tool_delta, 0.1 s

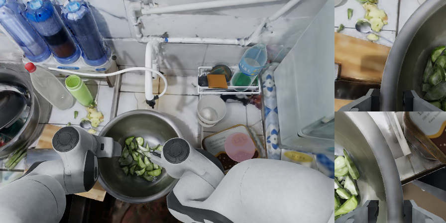R 45 894 136, 8 100 -3, 91 -8 -41, 29. L -260 890 203, 0 99 10, 100 0 0, 25. Camera 1009, 0 93 38, 100 0 0

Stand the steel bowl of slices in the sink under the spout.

R542492496499500500495 L542508501500500500495
